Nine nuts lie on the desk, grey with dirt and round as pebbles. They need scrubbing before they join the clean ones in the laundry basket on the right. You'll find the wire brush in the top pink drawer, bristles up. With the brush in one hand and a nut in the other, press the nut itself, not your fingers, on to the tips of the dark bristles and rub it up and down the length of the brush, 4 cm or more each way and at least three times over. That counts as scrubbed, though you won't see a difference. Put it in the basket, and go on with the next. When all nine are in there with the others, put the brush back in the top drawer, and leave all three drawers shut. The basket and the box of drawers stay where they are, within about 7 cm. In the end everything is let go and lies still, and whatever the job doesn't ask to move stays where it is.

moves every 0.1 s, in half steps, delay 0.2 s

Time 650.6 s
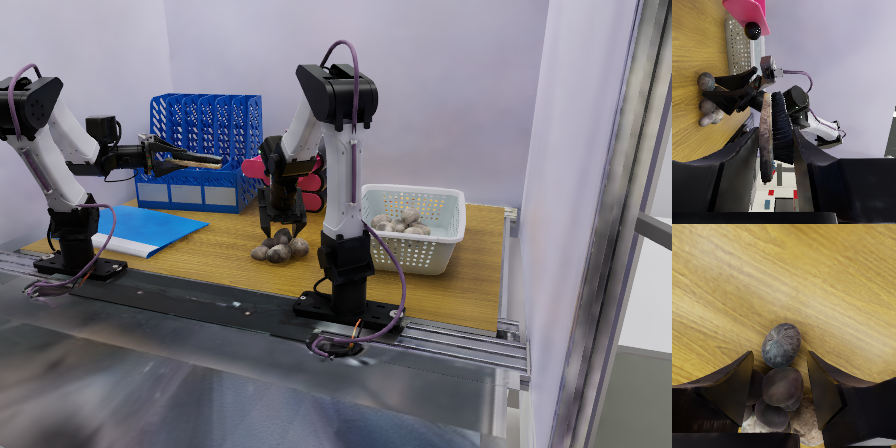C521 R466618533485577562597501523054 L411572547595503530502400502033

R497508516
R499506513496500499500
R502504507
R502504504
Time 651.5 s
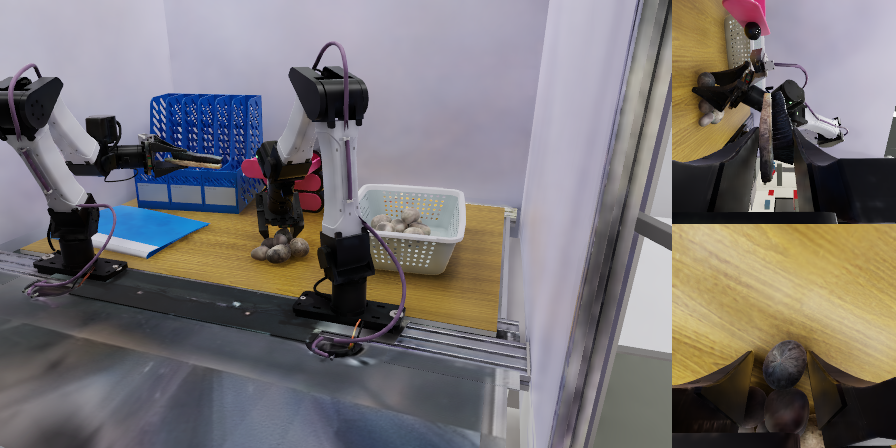C521 R465621536486578561597500522054 L411572547595503530502400502033

R504504495494498498500
R504504493494498498500
R504504493
R504504493
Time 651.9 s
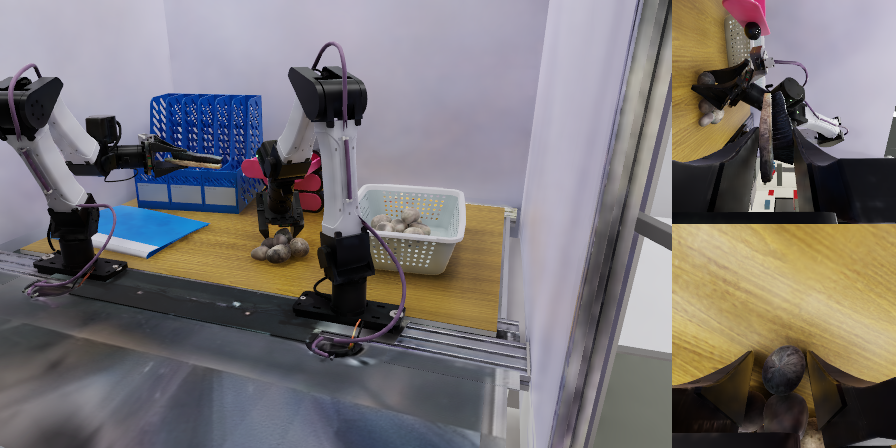C521 R465621537487579560598500522054 L411572547595503530502400502033

R502504494
R502504494
R502504494
R501504496498500499460
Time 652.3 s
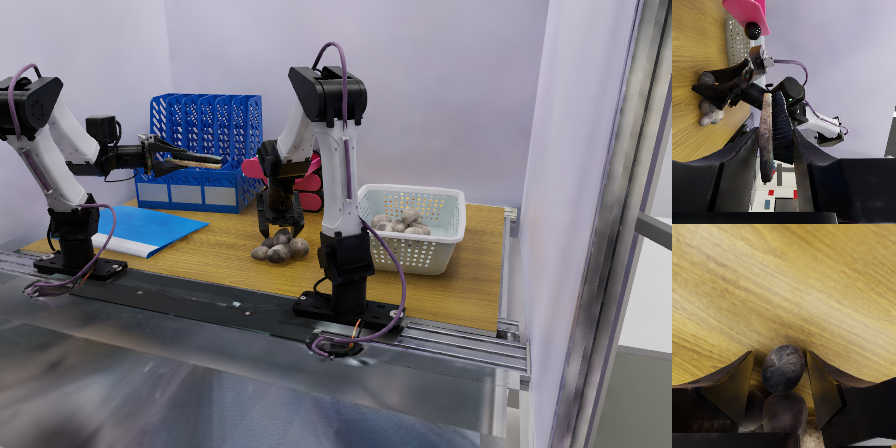C521 R465621537486579559597500522054 L411572547595503530502400502033

R501504496498500499460
R501504496498500499460
R500504494499500502463
R500504494499500502463
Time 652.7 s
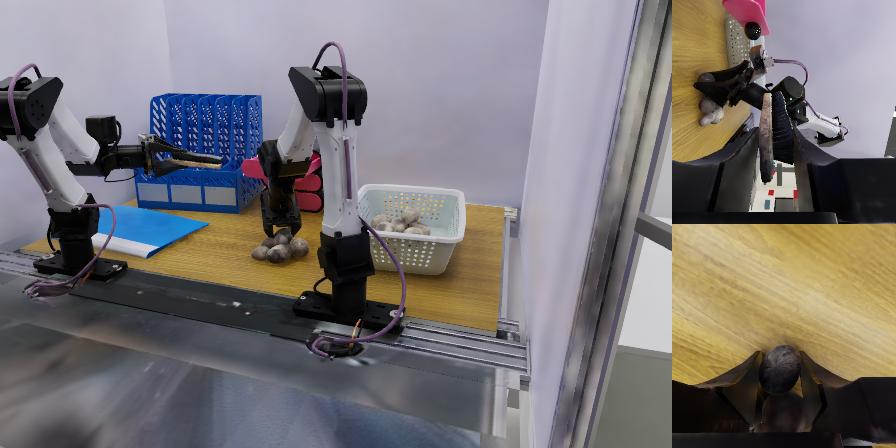C521 R466621537487579559597499522038 L411572547595503530502400502033

R500504494499500502463
R485466490507474514490
R471428485514450526490
R462370483530430542490
R453316493546420554490
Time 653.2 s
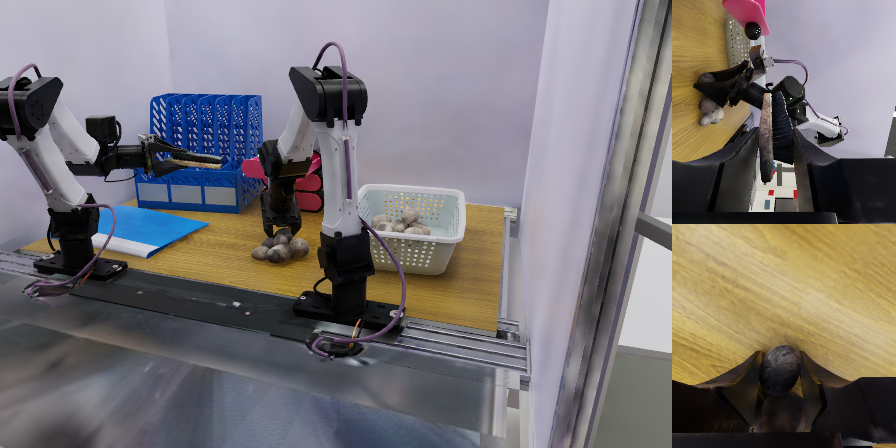C521 R466621537486580559597500523038 L411572547595503530502400502033

R435282510558418561490
R422278517562418562490
R406286516562418560490
R397278521566420561490
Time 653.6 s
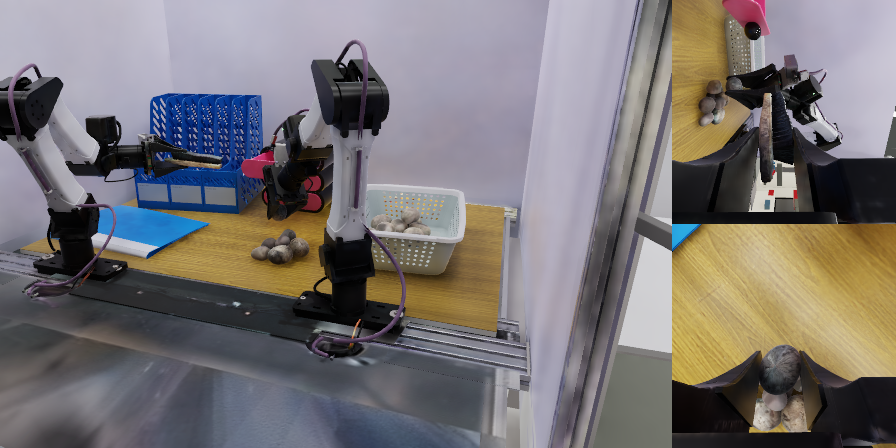C521 R463601535449564557582517554038 L411572547595503530502400502033

R397262527572422563490
R401256528576424562490
R399286531572434555490
R396318528566442549490
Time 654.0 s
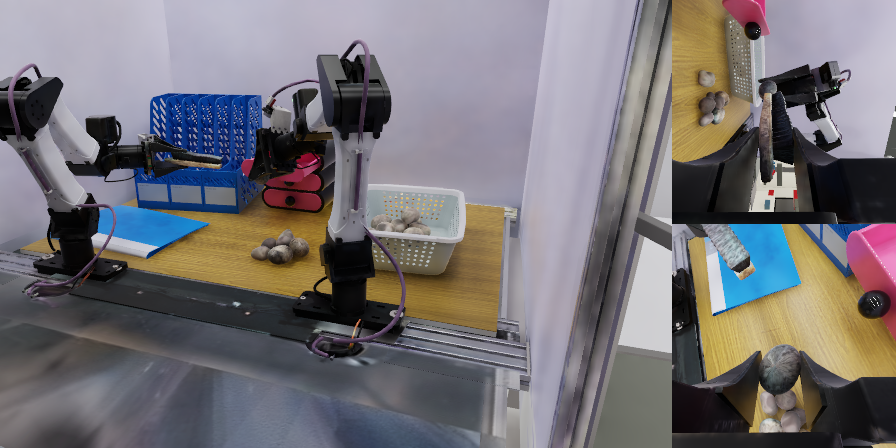C521 R451576538418535545554521582038 L411572547595503530502400502033

R387382520551460536490
R378428515540472527490
R383458504530480521490
R394468506527486518490
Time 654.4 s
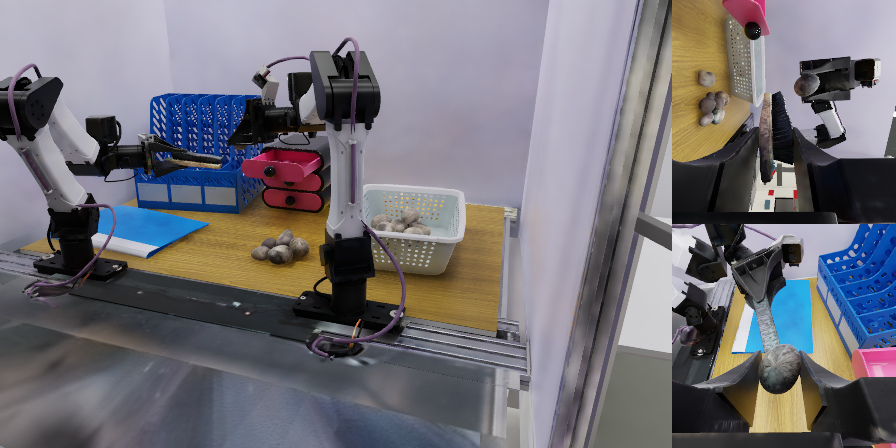C521 R437560544405509529530511595038 L411572547595503530502400502033

R425464509524494515490
R444458512522498514490
R465448509521500513490
R473450506519500511490
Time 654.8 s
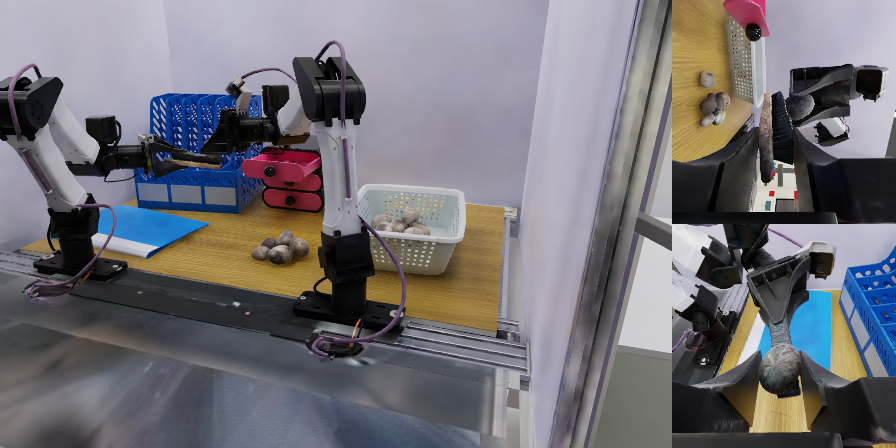C521 R422564543402506519519510598038 L411572547595503531503400502033

R482452505516502512490
R486452507516502512490
R486452507516502512490
R486452507518502510490
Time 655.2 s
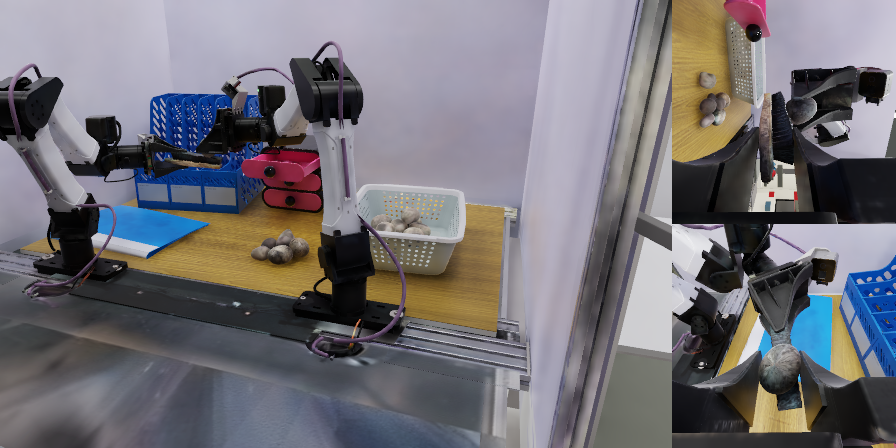C521 R420564544402505518518509598038 L411573547595503531503400502033

R489454506516502509490
R495462506515502508490
R499476504509502505490
R503488503
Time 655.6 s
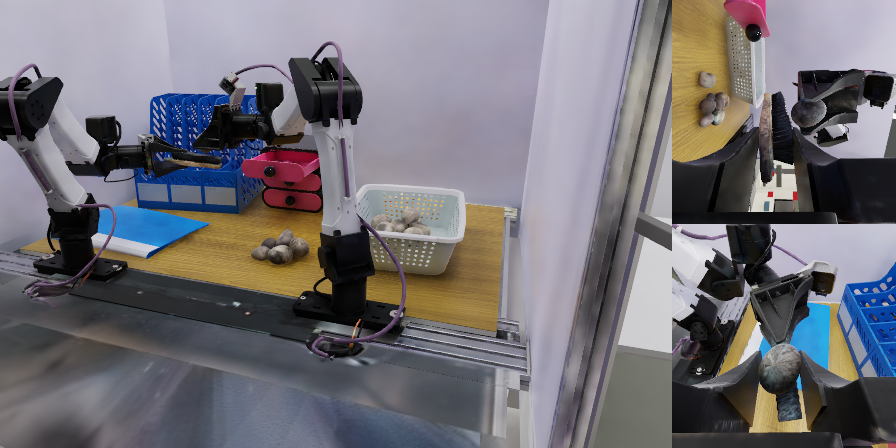C521 R418561544402502518518506598038 L411572547595503531502400502033

R503494500
hold
hold
hold
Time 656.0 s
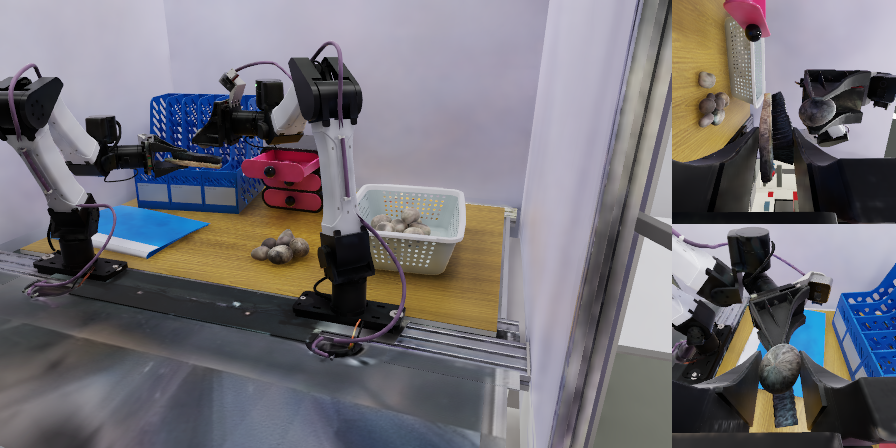C521 R418558544402499519519502598038 L411572547595503531502400502033

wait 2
R493516502496498499490
R483534507493498496490
R473548506490496494490
R464560505488494492490
R467564501487494494490
R474560499487494494490
R515548495488502492490
